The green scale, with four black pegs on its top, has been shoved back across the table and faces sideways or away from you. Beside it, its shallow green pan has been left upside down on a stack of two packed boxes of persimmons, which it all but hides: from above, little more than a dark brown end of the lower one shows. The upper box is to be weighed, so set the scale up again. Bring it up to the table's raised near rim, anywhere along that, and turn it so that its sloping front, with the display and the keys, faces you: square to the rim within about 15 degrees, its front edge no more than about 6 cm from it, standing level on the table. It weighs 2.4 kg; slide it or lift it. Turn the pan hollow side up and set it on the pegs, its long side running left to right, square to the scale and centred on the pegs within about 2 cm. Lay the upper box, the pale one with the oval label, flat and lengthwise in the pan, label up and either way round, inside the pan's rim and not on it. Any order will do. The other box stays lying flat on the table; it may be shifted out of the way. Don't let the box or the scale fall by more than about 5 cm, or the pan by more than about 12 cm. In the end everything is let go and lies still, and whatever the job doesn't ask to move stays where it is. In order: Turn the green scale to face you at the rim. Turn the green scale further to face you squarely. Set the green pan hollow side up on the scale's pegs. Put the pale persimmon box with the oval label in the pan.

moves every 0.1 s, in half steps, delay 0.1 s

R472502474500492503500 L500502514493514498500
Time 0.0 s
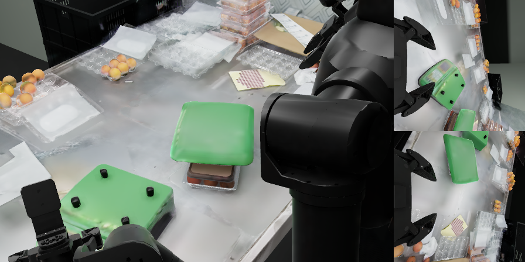C537 R580666551446582520532498595093e653643482 L437669386466560573591500542093e535655332

R445504448501486504500 L498504530486526497500
R414508419501478507492 L495506544479540495492
R400510404501474510492 L495508552475548497492
R393512397501472510489 L490510554473550498489
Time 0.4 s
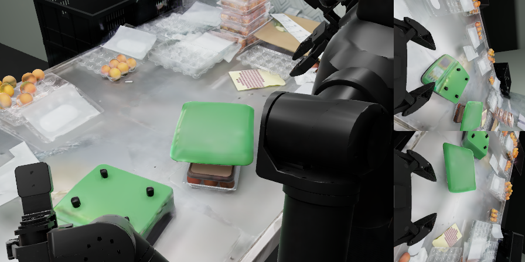C537 R568667540441580514522499598090e650646480 L437670392483568571597501522090e524650327

R393510397501474510493 L493512554473550498492e386426473
R393510397501472510492 L493514554472548499491e389418482
R393514397498472510494 L490516548470548504494
R393516397498472510491 L492518552472550505492
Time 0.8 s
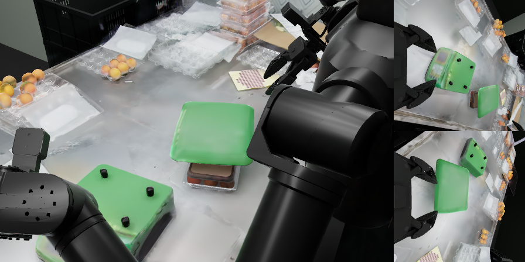C537 R547670520435576503504499600080e643652475 L436672403506580559599501487079e502637324

R393516397498472510493 L492518552473550506494
R393518397498474510491 L492518552474550511491e423440549
R393520397498474510494 L492518552476548512494e434450558
R395522396497472508492 L489522549476548515491
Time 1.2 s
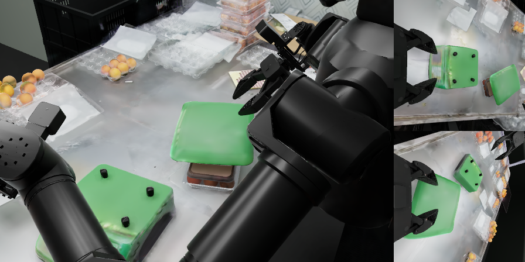C537 R526673500430571490485499599070e632656471 L435675414519590539588502453070e486626332

R396524397496472507494 L490522554477550516494
R398524399497474508491 L494524558480550517491
R398526399497474508494 L493522559481548518494e470478576
R399530397494472508492 L494526558483548519491e474476569
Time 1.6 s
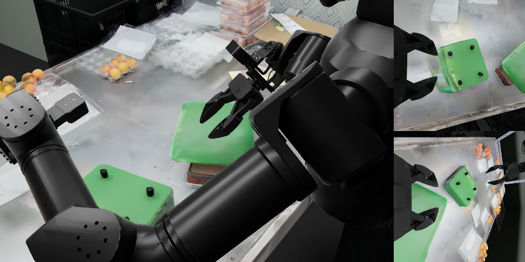C537 R505678480429566476467499594062e620659467 L433680424517597517566502425062e478623347

R398530399494474508494 L489526555485548522494
R399532403496474507491e433492511 L493528556488548522492
R399532400494474506494e429484524 L493528556488548522494
R420526427498480504494 L495522547490540518494
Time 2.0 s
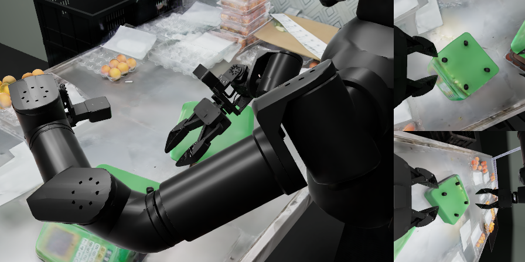C537 R485684459431560460450500586053e608659464 L431685435504600503536502407053e475620360

R439518442498484504500 L498518535494530514500
R470510471499492501500 L498508518498514507500e494486517
R490504493e493494515 L500504506e494486506
Re501496516 L494498497
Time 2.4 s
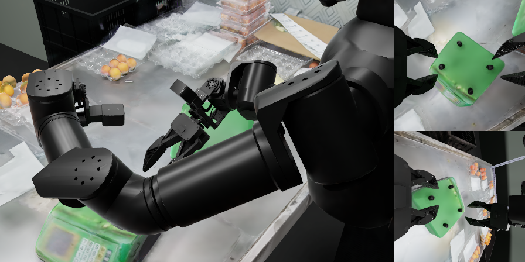C537 R475687449434558453442500582049e599657466 L431688441497600500519501402049e474618366

hold
hold
hold
hold
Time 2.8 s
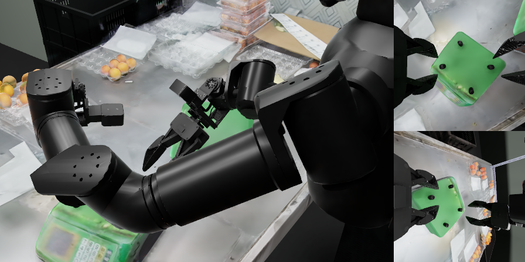C537 R475687450434559453442500582049e599656467 L430688441496600500519500402049e474617366

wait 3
R496522498 L501520499
R492542497 L500540497497498500500
R494554494501500499494 L502554493496500498494
R497552494501500499494e505494523 L506554497499502499494
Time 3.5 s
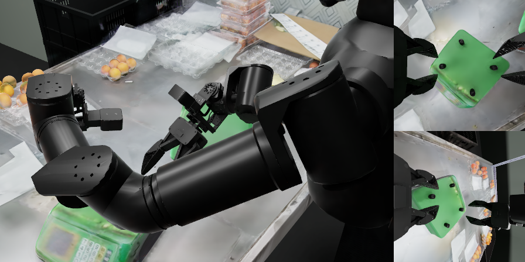C537 R473691450434558453442499582049e599656467 L429691440496600500521500402049e474618367

R499544496499500499490e506492533 L506544497499500499490
R501538504501500499493 L507536499499500499493
R500520503501500499460 L506520500500502500460
R503508500500500500460 L504510499500502500460
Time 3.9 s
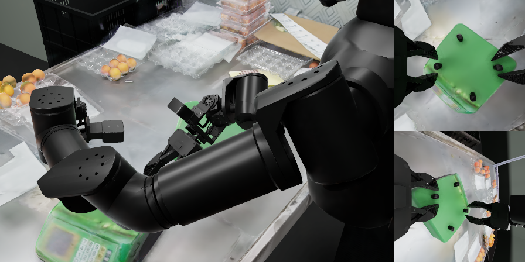C537 R473699449434559454442500582035e600655470 L430699440497600499520500402035e476620369

R500502500500500500470 L503504500500500500470
R499502501500500500483 L503502500499500499483
R500502503500500500483 L503502500499500499483
R500502503500500500483 L503504500499500501483
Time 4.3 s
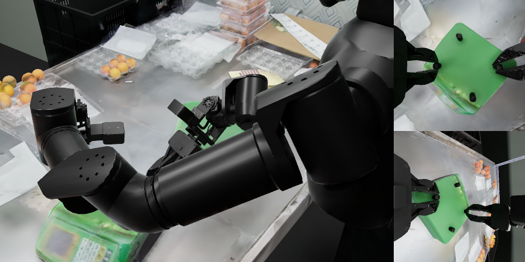C537 R473700448434559453442500581018e600655470 L430700440497600499520500402018e476620369

L503502500
L503502500
hold
hold
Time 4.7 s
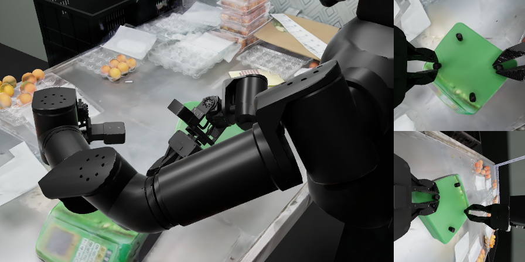C537 R473700448434559453442500581018e600655470 L430700440496600499520500402018e476620368

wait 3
R499486501 L501486499
R499470501 L501470499
R498460504501494501490 L504460493499494499490
R494452511501490504490e492480549 L500454492503488500490
R494460520503478506490e482466567 L506460486504476502490
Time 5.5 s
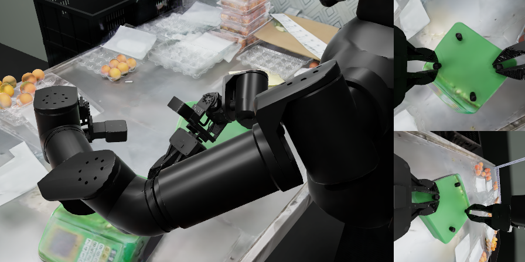C537 R475698448437560451440502580018e600655471 L432699438497600496522497402018e476620367

R497470523503466506490 L512468475503468503490
R495478518501462504490 L518476469503464503490
R494482517500464503490 L519480465503464503490
R491484514500464503490 L519482468503464503490e501494452
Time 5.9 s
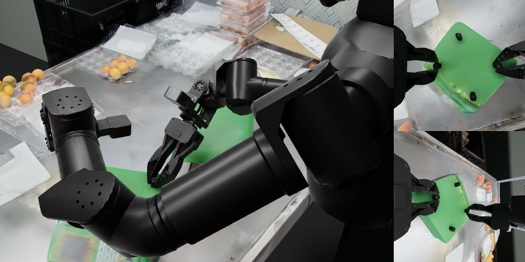C537 R476695451449560438423501564018e594647483 L437695432499600496544497410018e477623357

R490486513498464504490e436448528 L521484467503464503490e500488456
R487492510498472504490e442452520 L513490473503472506490
R488496508500478503490 L509496483501480504490
R489502505500490503490 L502500493503490503490
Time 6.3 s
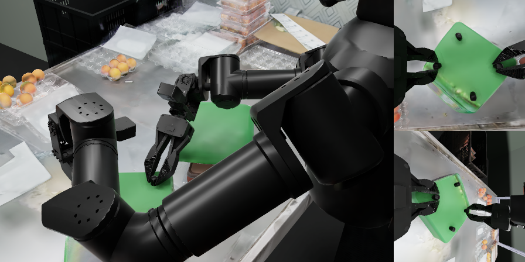C537 R476696453464559428411501545018e584640488 L442696425499600496563498423018e478623350

R490504504 L494502500
R490504501 L490502504
R490504501 L489500505e490486504
R490502501e491488508 L489498505e490484504
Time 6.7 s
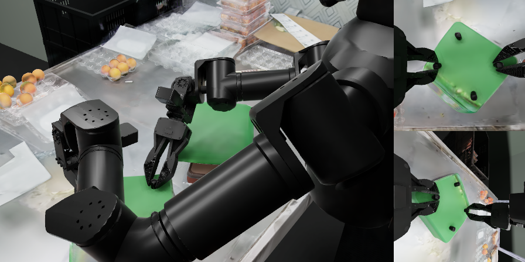C537 R476699453467560427409501542018e580638487 L443699424499600497565498424018e479624349

R490498501e490486510 L487496504
R490498501501500501521 L487496504500498503520
R490496501501502501521 L487496504500498503520
R490496501500502503518 L489494503501498504518
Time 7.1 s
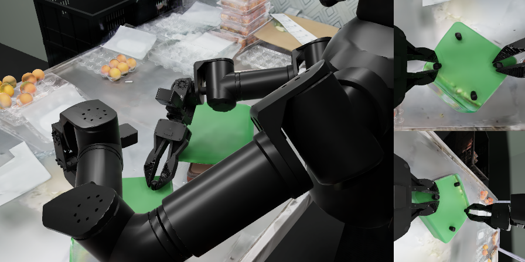C537 R476699453467559427409501542025e579636488 L443700424499600496565498424024e478623349

R499498499500500503507 L493492504501498501508
L496494504
L494494503
L496494504
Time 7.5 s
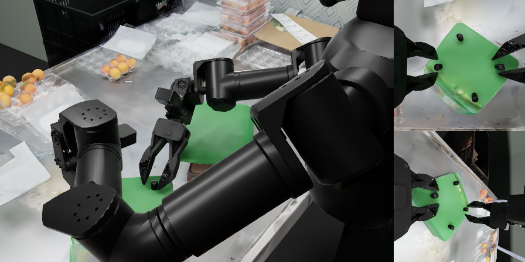C537 R475699453465559427409499542037e579636488 L442700424498600496566499425037e478622349

L497496503
hold
hold
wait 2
R500496500501514499511 L503498500506500494510
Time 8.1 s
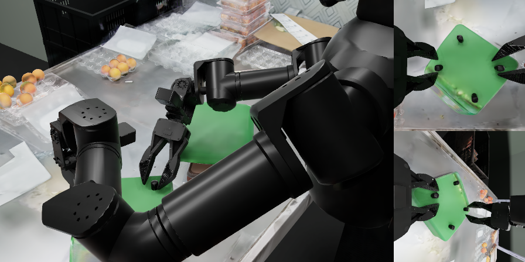C537 R475699453465559427410499543037e580637488 L441699424498600497566499425037e478622349

R500494500504528496511 L507496502512500489510
R506490494504540496508 L504494496513498485508
R504488490506548497500 L504496496516498482500
R509490489504550496500 L500496497517498481500
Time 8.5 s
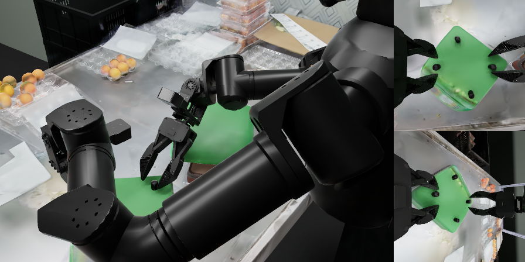C537 R474699455451563440423500564047e590642489 L444698426507600505566499425046e478622347

R507488487504550496500 L499498493517496481500
R504490490503552494500 L497500494517496481500
R503488486502550496500 L499500493517496481500
R500490486500540497500 L497500494513498485500
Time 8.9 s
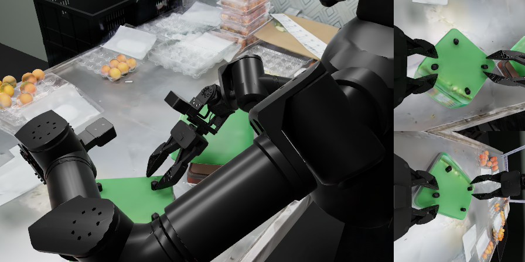C537 R475698456435568466453499588047e599650482 L445697426522596519567499425046e478621343

R500492489499530496500 L496502493510498487500
R499496493499514499500e495506483 L499502496506498494500
R497496491e498498504 L499504496
L502502496
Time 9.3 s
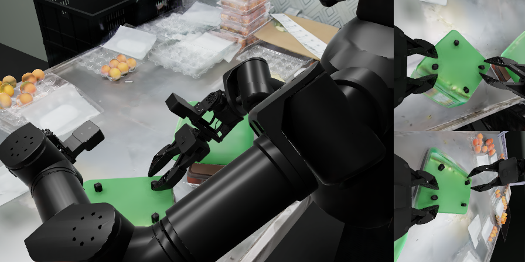C537 R475697454431569478469500595047e599654474 L444697426528593525568500426046e479621342

L500502497
L500502497
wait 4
R500512500500500497491 L500516497500502500491
R500526500500502497491 L499530493500502500491
R500520500499500499460 L502524493499500499460
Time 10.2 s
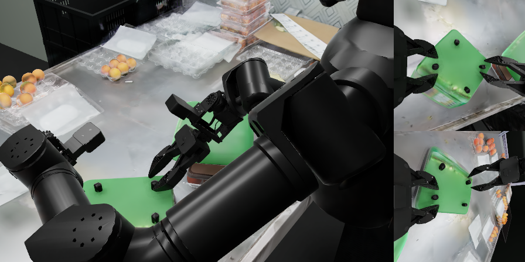C537 R475698455432570478469500595046e599654475 L444697426527593525567500426045e479621342

R503510497499500499460 L504510499499500499460
R501502499500500500469 L503502503500500500469
R501500499500500500484 L503502500501502499483
R501500499500500500483 L503502500501502499483
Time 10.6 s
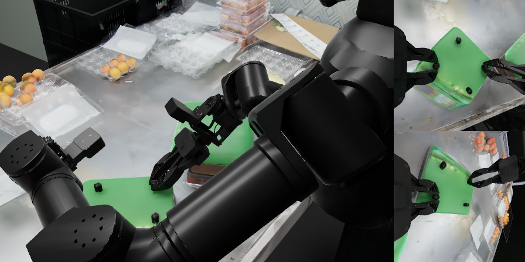C537 R475700455432570478469500595017e599654474 L444700425527593525567500426018e479622342

R501500499500500500483 L503502500500500500483
hold
hold
hold
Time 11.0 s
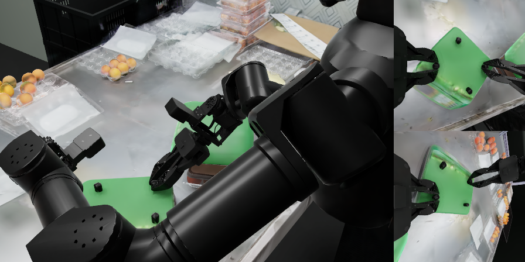C537 R475700455432570478469500595017e599654474 L444700425527593525567500426018e479622342

hold
R501484499 L503486500
R501468499 L503470500
R494460500499494501490 L503460494500496500490
R483452502500490506490 L499454493501490501490
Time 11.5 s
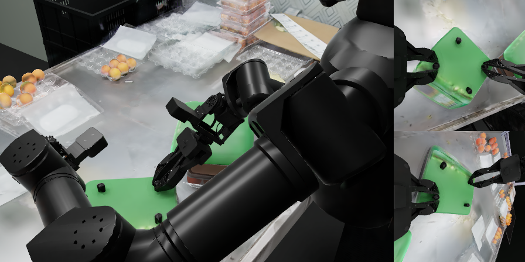C537 R477700454434572478469501595017e599654474 L446700424528593524567499426018e479622341

R477456505501480507490 L505460485503478503490
R477466505501470507490e477458569 L513470476503470503490
R477474499500466506490e473452570 L520478469503468503490
R476476498501466504490 L520480469503468503490
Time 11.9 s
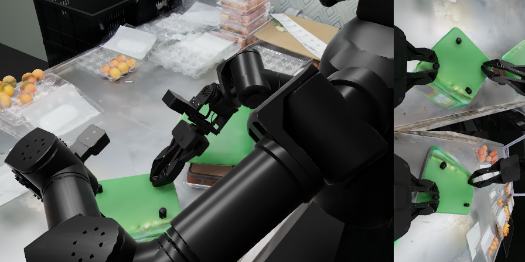C537 R476696454438571466454502589017e596648484 L450696419525593528579498439018e481618332

R475478497501466504490 L520480469501470504490
R473480495500466506490 L522482471501470504490
R475480494500468506490 L523482472501468504490
R475482491501468504490 L525482474501468504490e518472461
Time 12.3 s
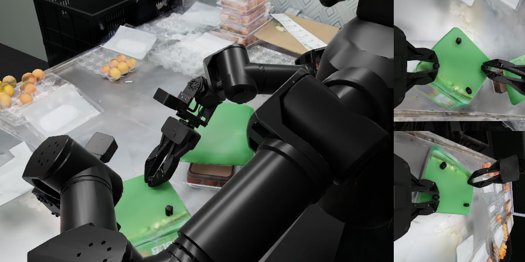C537 R474696452448571452434502575017e589640491 L456696412517593533591498459018e485612321

R475482488501468504490 L525482474501470504490e518474464
R473480487501468504490 L523482475501470504490
R475482485498468504490 L525484477501470504490
R473486484498466504490 L525486477501470504490
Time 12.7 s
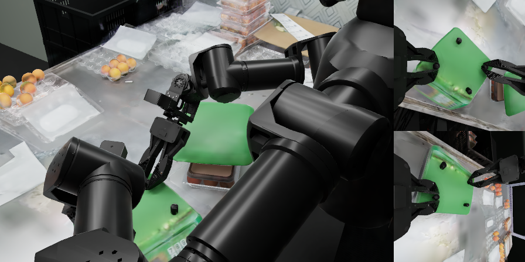C537 R472695449459571443420502560017e582635492 L463695407510593536598498479018e488607314

R476490487500474503490 L519492482501476504490
R480494491501482504490 L512498489500484503490
R484500498501492504490 L501504499500492503490
R489506503e484486498 L496508504
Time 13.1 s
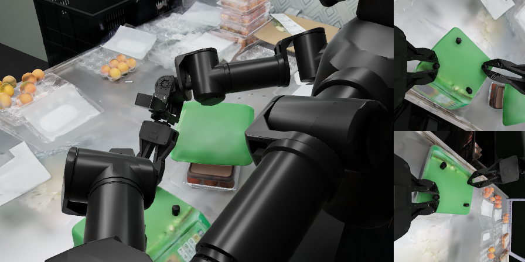C537 R469697445470570435410502543017e572630488 L468696402502593536600499497018e491606310

R489504505e489486503 L493508507
R488502508 L491506508
R487498507 L491502508
R489496505 L490502507
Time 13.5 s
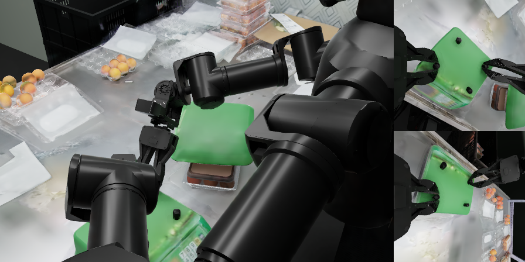C537 R469700445471570435409502542017e571629487 L469700402502593536600499497018e492608310

R489494505500502503521 L490498507503500503520
R489494505500502503521 L489496505503498503520
R490494504500502503518 L489496503503498503518
R496496501500500500508 L493498498500500500508
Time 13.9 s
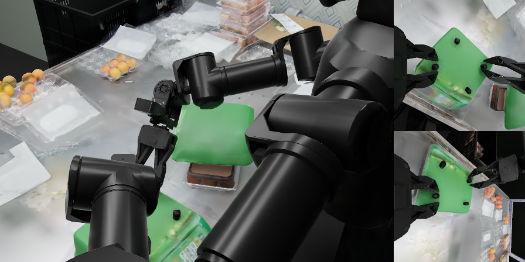C537 R468700446470570435410501543033e570629487 L468700403501593537600500497032e492608310

R497496500 L494498500
R497496500 L492496500
L494496500
hold
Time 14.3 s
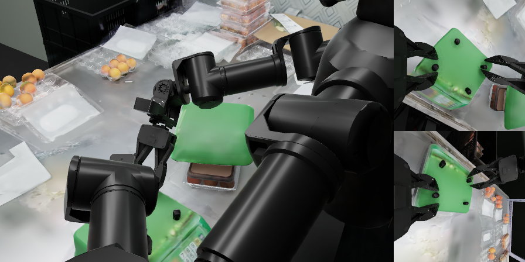C537 R468699446470570435410501543037e570629487 L468700403502593537600499497037e492608310

hold
hold
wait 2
R500476500500500500511 L500478500500500500510
R500452500500500500511 L500456500500500500510
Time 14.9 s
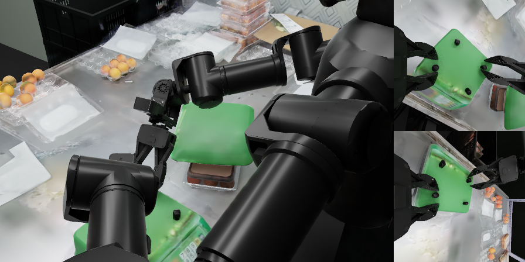C537 R468699446470570435410501543038e571628488 L468699403502593537600499498038e492607310

R512424524503500500509 L507432516507508507507
R530416546507500499500 L516420529511516512500
R552436583511500497500 L539444546519530517500
R570462602516498496500 L547470560526540525500
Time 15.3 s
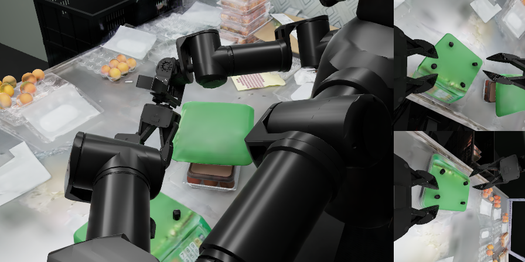C537 R472686452471572437410501543048e576625496 L469686407499591542599506489045e493604308

R579480618516502493505 L569492561526544522500
R579480615516500493505 L565496559525544520500
R579484615517500492507 L565498559525542520500
R578486616519502493500e567482538 L564500558524542522500
